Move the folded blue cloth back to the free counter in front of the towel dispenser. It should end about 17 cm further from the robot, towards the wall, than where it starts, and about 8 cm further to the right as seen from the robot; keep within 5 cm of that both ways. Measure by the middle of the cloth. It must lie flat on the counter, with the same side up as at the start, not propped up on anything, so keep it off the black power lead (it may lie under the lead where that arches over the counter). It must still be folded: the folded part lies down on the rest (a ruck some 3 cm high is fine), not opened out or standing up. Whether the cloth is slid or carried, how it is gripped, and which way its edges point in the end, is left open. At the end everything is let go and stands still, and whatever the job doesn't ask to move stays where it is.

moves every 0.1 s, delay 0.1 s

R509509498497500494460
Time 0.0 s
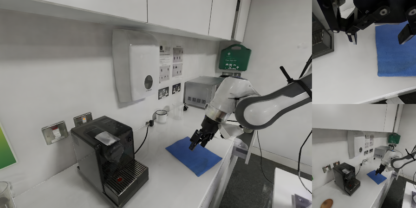C521 R546607381466594504425475439088e667503334

R518517495494500489460
R526526494491500484460
R529529496490501481460
R529531498489501479460
R527532499489501478460
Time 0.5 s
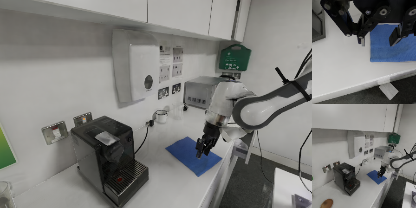C521 R556617377483598493421482441048e664503336

R517523501492501484460
R513522502493501485462
R512521502494501486471
R512520502494501486480
R509515503496501489489
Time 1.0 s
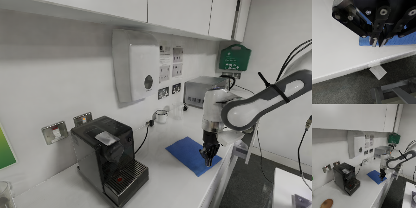C521 R562626375501599483419491442002e657504341

R507512504496501490500
R506510504497501491500
R505508504497501492500
R505507504498501493500
R505507504498501493500
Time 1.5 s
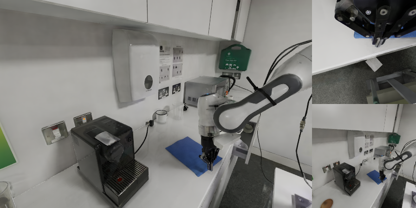C521 R564632375509597478418495442000e651506345

R505507504498501493500
R505506504498501493500
R504504505499501494500
R503502505500501495500
R502499505500501496500
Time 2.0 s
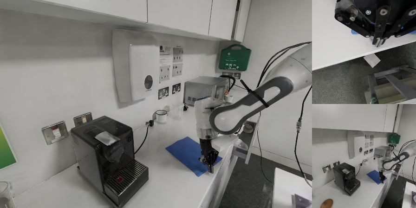C521 R565635374514596476418497442000e648507348

R502498505500501497500
R502497505500501497500
R503497505501501497500
R502497504
R501499502
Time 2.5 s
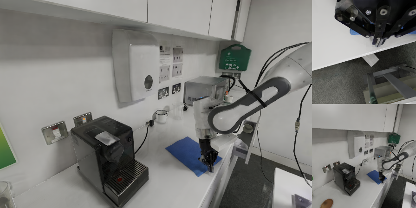C521 R566634375516596476418500443000e647507348

hold
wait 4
R499502500
R499504500
R499506500
R499508500
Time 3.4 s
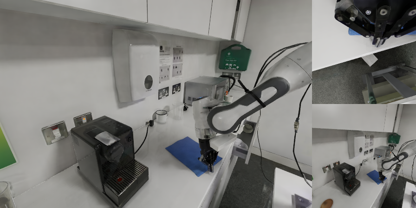C521 R566635376517595476418501443000e646507349

R498508500
R497508500
R497508501
R496509501
R496510501
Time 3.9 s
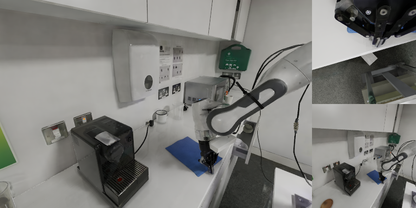C521 R567637375518595475418501443000e645508350

R500500500500500500500
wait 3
R499501502
R498503504
R497504508
R496505511
R494506514
R493507517
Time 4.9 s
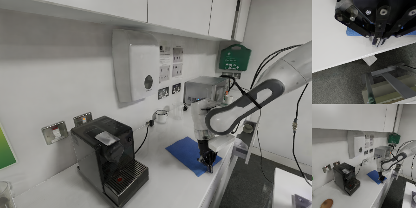C521 R566637378518595476417501444000e644508351

R493507519
R493509520
R492508521
R492507521
R492509521
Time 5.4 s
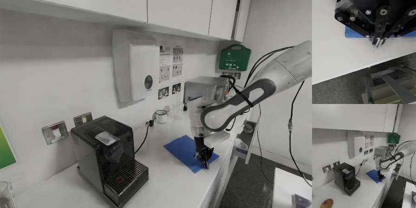C521 R563637384518595476417502445000e642510354

R492508521
R492507522
R492508522499497501500
R492507522499497501500
R492508522499497500500
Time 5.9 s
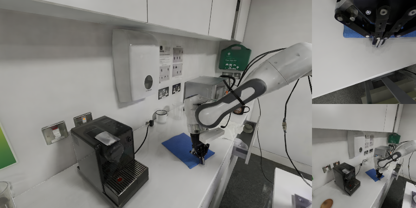C521 R560637391518595476416502445000e639512358

R492509521499497500500
R491508521498497500500
R491509521498497501500
R491510521499497501500
R492511521499497501500
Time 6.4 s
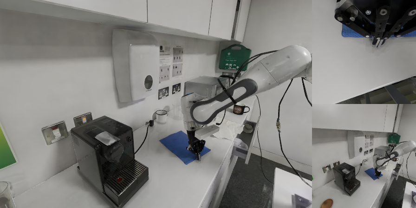C521 R557637398518595476416502446000e635515361

R492510521499496501500
R491509522499496501500
R491510522499496501500
R491510522499497500500
R491509522499497500500
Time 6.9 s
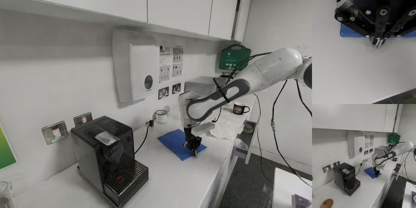C521 R554637405518595476416502445000e633518365

R491510522499497501500
R491511522499497501500
R491510522499496501500
R491511521499496501500
R491513521499496501500
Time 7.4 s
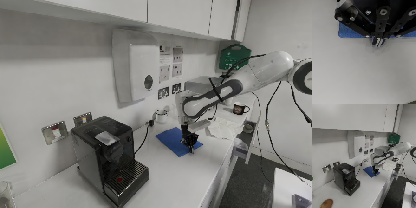C521 R552637412518595476416502446000e630521368

R490512521499497500500
R491514520499497500500
R491515519499497500500e486518513
R490516519499496501500
R491513516499496501500e487516510
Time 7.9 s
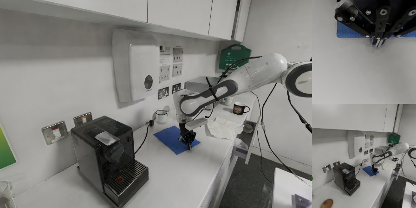C521 R551637417518595476416502446000e628524371

R490514515499496501500
R491514514499496501500
R490515513499496501500e487516510
R489515514498496501500
R492516510499496501500
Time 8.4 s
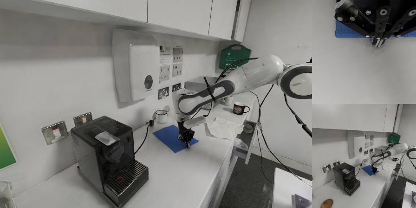C521 R549637421519595476416502446000e627526373

R494516507499496501500
R496517504499497501500
R497516503499497501500
R497516503499497501500
R500500500500500500500
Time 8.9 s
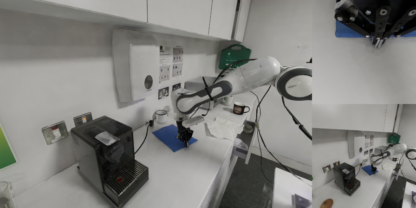C521 R548637422519595475416502446000e626528374

hold
hold
hold
R499500498
R498500497
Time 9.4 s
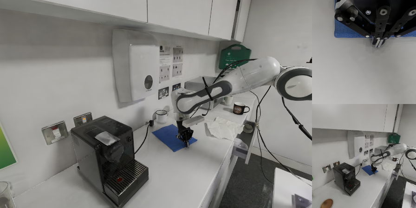C521 R548637423519595475416503446000e626528374

R498500497
R498500497
R499500497
R499500498
hold
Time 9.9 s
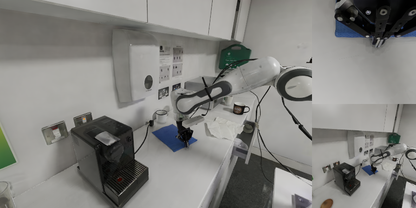C521 R548637422519595476416503446000e625528374

hold
hold
hold
R504495496500499500526
R507490492500499500526
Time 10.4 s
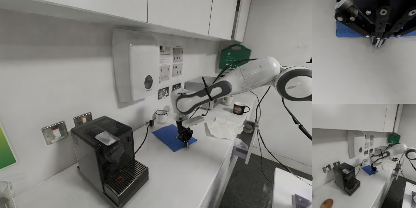C521 R548637422519595475416503446003e626527373

R511474485500499500540
R516460480500499500540
R519447477500500500540
R521441475500500501540
R518456481501500501540
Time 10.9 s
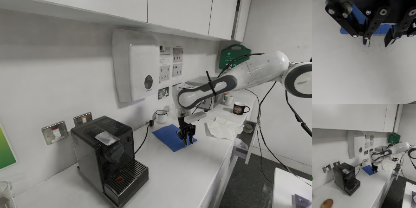C521 R550624418519595474416502445046e629523370

R514475486501500500540
R510492491500500500533
R507501493500501499524
R505504495500501499515
R504502497500501500507
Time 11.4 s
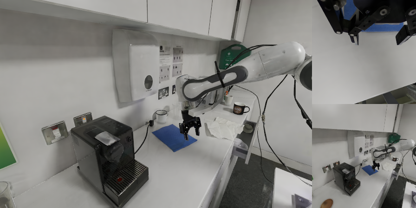C521 R553618415519595475416502445088e634518366

R502500498
R500498499
R499497500
R499498500
hold
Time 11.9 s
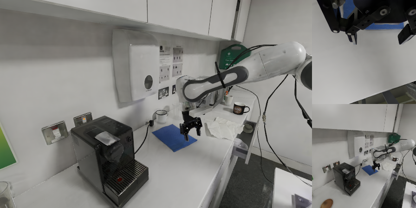C521 R554618414519595475416502445088e634517365

hold
hold
hold
hold
hold
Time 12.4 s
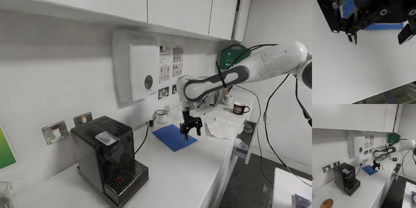C521 R554618414519595475416502446088e635517365

hold
hold
hold
hold
hold
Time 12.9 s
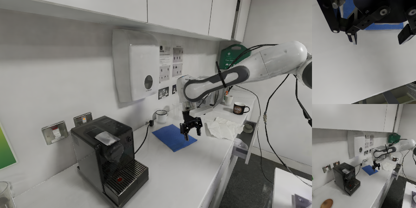C521 R554618414519595475416502446088e635517365

hold
hold
hold
hold
hold
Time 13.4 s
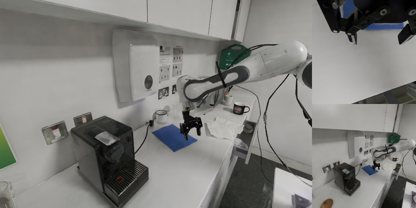C521 R554618414519595475416502446088e635517365

done
